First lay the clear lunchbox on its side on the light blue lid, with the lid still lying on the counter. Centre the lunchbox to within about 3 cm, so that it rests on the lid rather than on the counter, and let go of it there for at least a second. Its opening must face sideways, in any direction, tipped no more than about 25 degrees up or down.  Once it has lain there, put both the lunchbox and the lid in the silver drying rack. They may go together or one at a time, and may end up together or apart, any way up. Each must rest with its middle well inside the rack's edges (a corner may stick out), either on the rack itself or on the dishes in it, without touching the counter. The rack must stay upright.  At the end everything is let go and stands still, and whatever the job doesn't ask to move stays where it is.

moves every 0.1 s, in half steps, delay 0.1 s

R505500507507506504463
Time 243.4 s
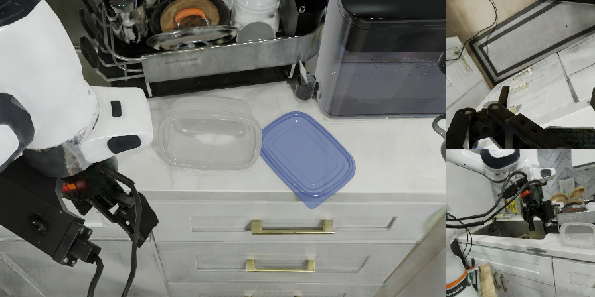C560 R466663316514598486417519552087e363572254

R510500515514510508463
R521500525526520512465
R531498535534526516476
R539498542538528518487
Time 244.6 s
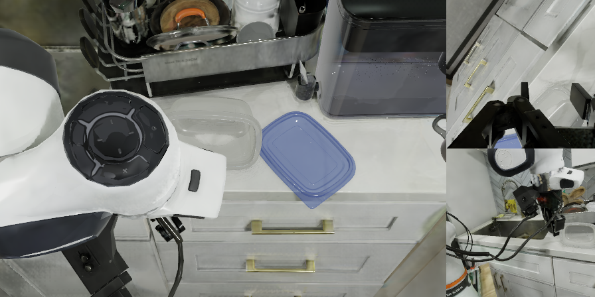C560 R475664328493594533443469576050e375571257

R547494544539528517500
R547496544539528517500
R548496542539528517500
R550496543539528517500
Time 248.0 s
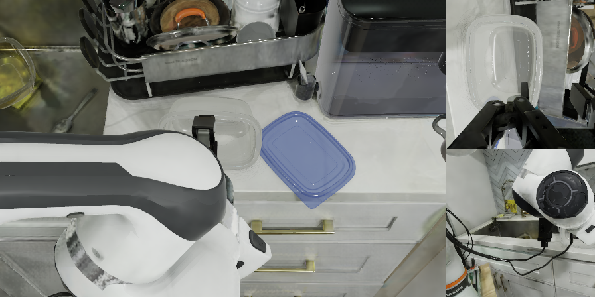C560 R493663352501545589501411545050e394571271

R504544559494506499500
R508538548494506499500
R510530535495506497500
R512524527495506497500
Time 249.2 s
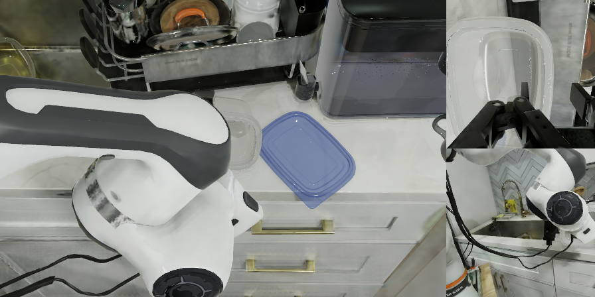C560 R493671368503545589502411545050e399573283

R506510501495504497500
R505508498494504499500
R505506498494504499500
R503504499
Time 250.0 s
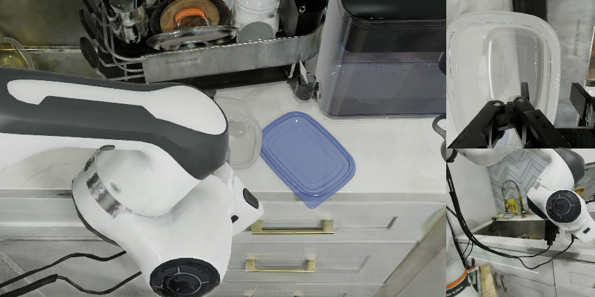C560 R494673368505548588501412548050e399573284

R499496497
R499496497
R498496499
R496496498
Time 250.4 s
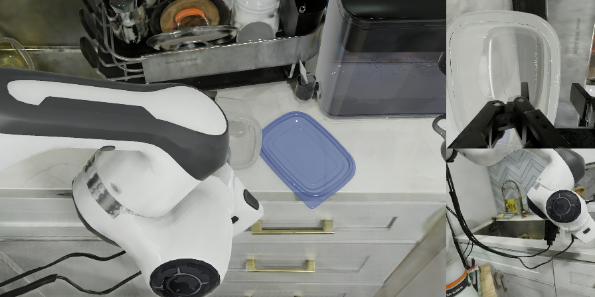C560 R494673368505548588502412548050e399573284

R496498500
R496498498
R496500498
R496502498500498500460
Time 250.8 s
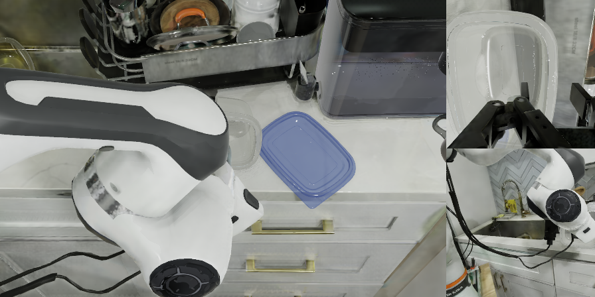C560 R494672368505547588502412547050e399573283

R496502498500498500460
R496502498500498500460
R496502500500498500464
R496502500500498500474
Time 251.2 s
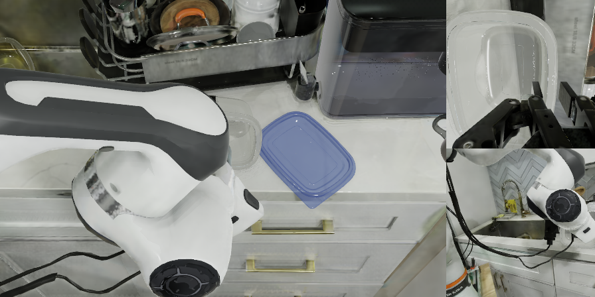C560 R494672368505547588502412547022e399573283

R496502500500498500484
R496502498500500500489
R498502499500500500489
R498502499502500501489
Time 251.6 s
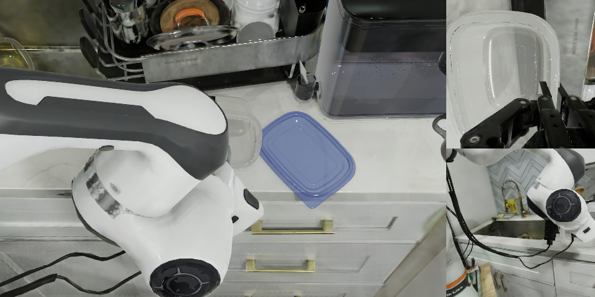C560 R494673368505548588502412547011e399573283

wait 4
R502476501
R502456501
R523436499501516498490
R547420498500530500490
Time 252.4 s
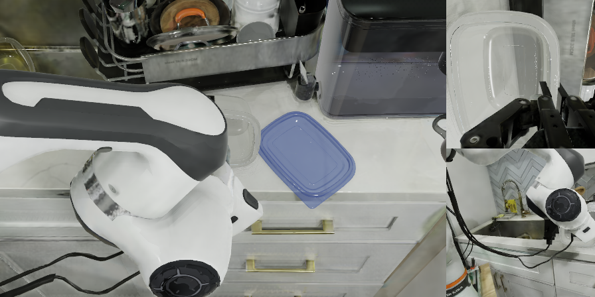C560 R494671368505547588502412547011e398572282

R566436495498542499490
R574452497500548500490
R578476499500552500490
R580496500499554502490
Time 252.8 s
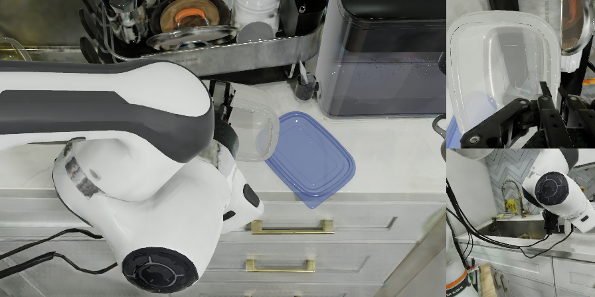C560 R502662366521546586510411545011e395571277

R581504501497554501490
R585510503496552500490
R589512503494552499490
R591516504494552499490
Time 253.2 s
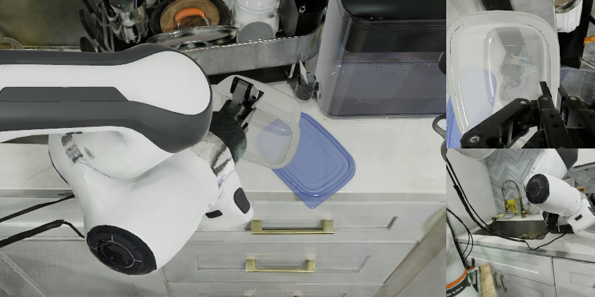C560 R512660365542545579523411539011e395571280

R588516505492548498490
R579516505492544498490
R570516506491538500490
R551514507491526500490
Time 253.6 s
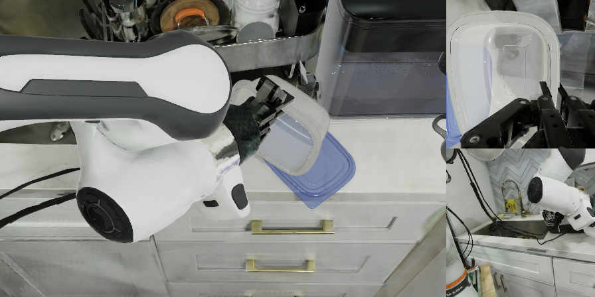C560 R522661364559545567532411532011e398573287

R544512508491522500490
R537510507492520498490
R536508506492520498490
R533508507492518498490
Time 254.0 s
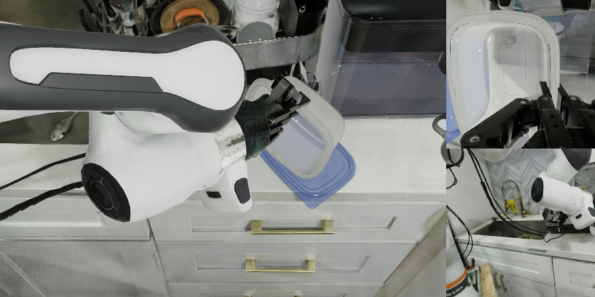C560 R528662364565545561535411529011e400575292

R531508506491518500490
R531508506491518500490
R528508506491516500490
R521508507492512498490
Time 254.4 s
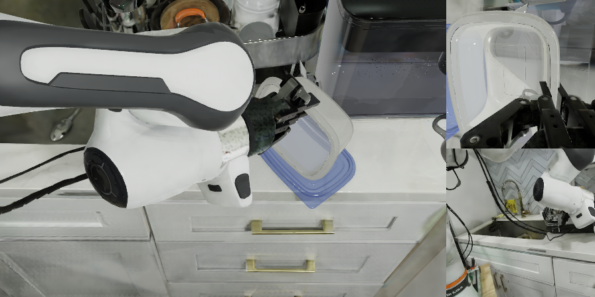C560 R531662363569546556537411526011e401576295

R514508508492508498490
R511506506493506501490
R508504507493504501490
R506504506493504501490
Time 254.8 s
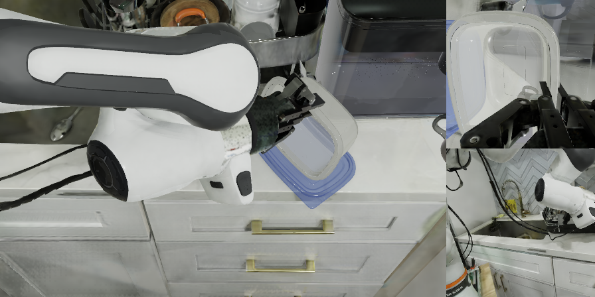C560 R533662363571546553538411526011e402577297

R505504507496504500490
R503506506
R503504504
hold
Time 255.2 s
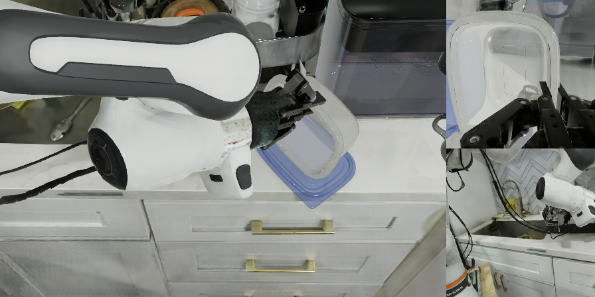C560 R533663365572547551538412527011e402578299

R502500496
R500498496
R497496496
R496498498
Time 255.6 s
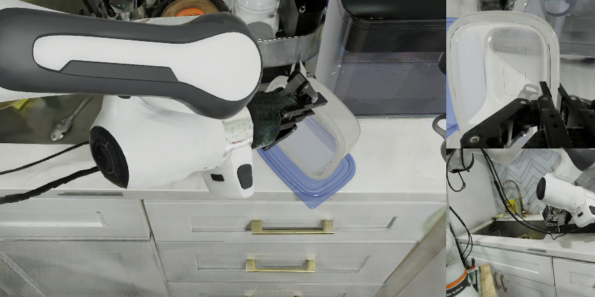C560 R534663364572547551538412527011e403578300

R496498500
R496498500
R496498500
R496498500
R504514500500496500490
R513532500
R514546499
R513556500
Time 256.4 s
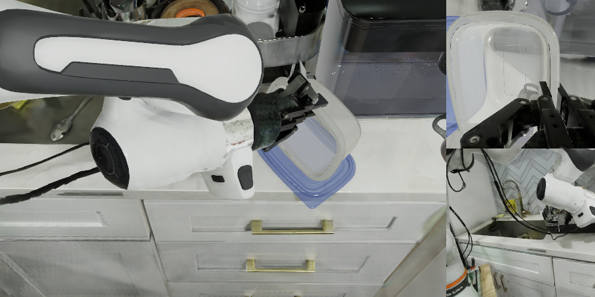C560 R534664364572547550538412528011e403578301

R511554501
R507546504
R503530499
R496518495
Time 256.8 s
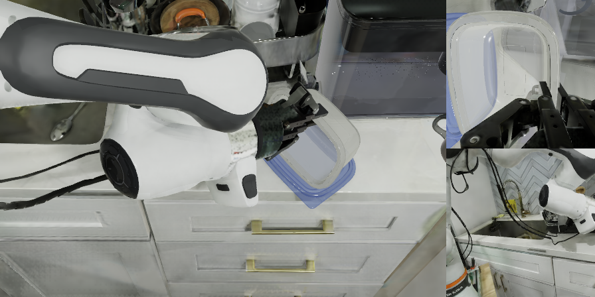C560 R535670364572548550538412529011e405580303

R491512491
R489508487
R484504487
R479500489505496498490
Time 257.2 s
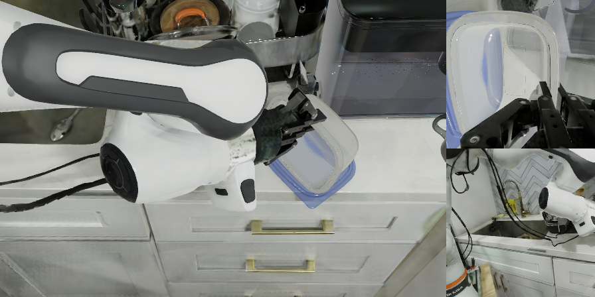C560 R535672363572548550539413529011e405580304

R474500486504496500490
R474502488504496500490
R477502492504496500490
R481502497504496500490
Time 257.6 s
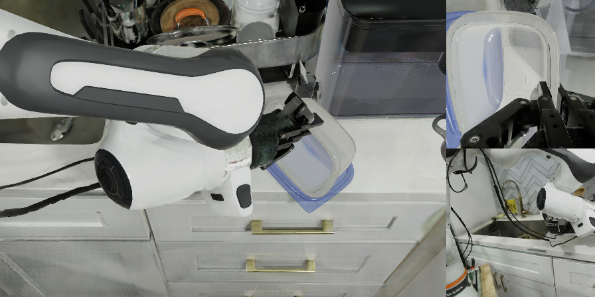C560 R533672361572548550539413529011e404579302

R485502499504496500490
R488502500504496497490
R488502500504496497490
R489502499
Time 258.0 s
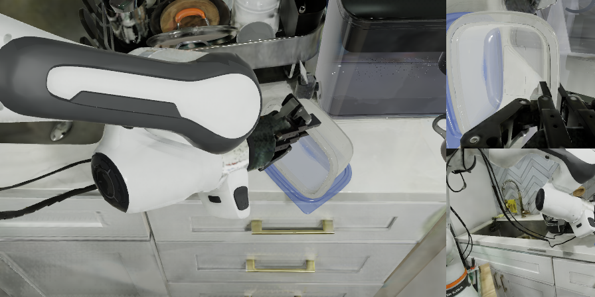C560 R532672361572548551538412529011e404579301

R492500498
R496500500
hold
hold
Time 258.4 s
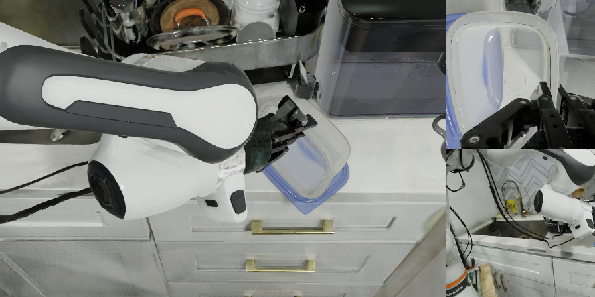C560 R531672361571547552537412528011e403578300

hold
hold
R502502501500500500530
R502502501500500500530
R502502501500500500528
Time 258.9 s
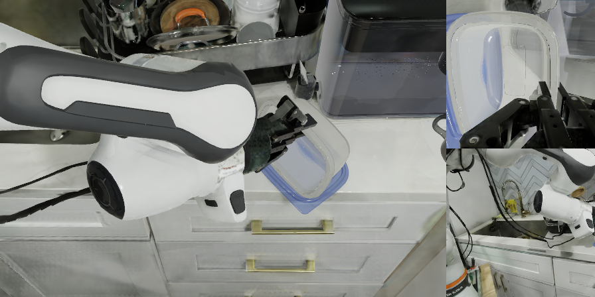C560 R531672361571547552537412528017e403578300

R504500502500500500518
R504500500500500500509
hold
hold
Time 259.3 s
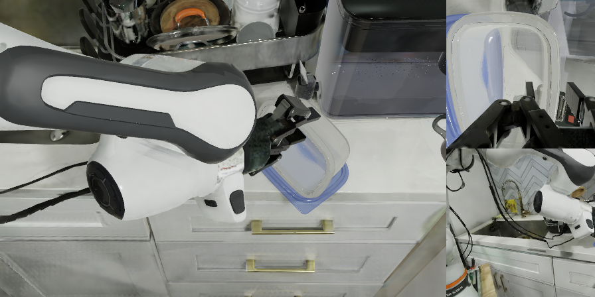C560 R531672361571547552537412528040e403578299

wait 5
R484488487
R467476473
R446470452500494500500
R426466435503488499500
R419466431503486499500
R433486427508474498500
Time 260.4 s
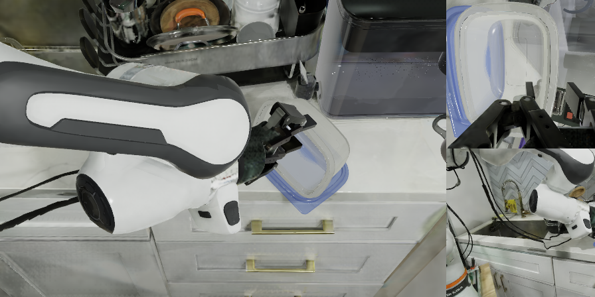C560 R528670355571547553537412529040e401576294

R450508429513462493500
R471534432515454492500
R483556436516452495500
R490564442515452497500
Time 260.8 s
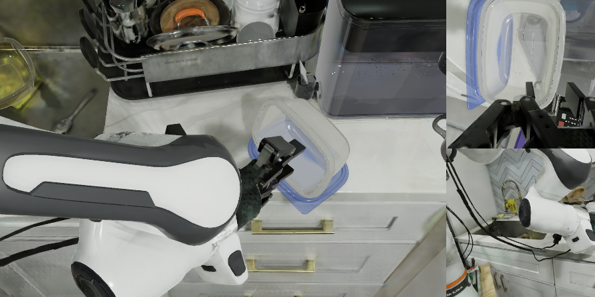C560 R524670344562541567526409531040e399573284

R499572447513452498500
R510574453510456499500
R515574460506462501500
R522566469502468501500
